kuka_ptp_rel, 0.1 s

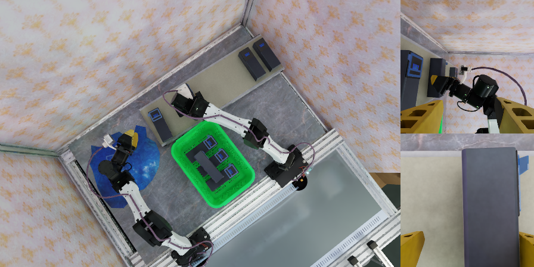R joints 23 136 126 -59 17 29, 520 -136 93, 42 -14 -90, -18 -98 6, 87. L joints 3 125 90 31 66 -87, 545 147 224, 39 -92 -5, 3 -3 100, 51. Camera 241 35 1424, 10 -9 -99, -66 -75 0

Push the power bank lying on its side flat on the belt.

R: PTP_REL {A1 0.62, A2 1.43, A3 2.80, A4 -1.46, A5 0.41, A6 0.51}
R: GRIP(86.3)
L: GRIP(52.0)
